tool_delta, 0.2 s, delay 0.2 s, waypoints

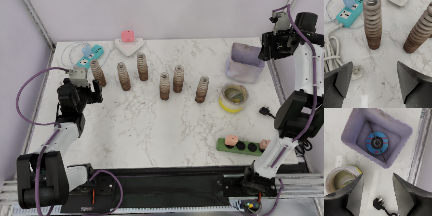R 411 713 652, -18 71 68, 97 1 25, 50. L -300 793 548, 5 30 95, 100 0 -6, 76. Camera 936, -1 87 49, 100 1 0

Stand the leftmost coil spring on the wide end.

R503507497497504503501 L500500500501500500501
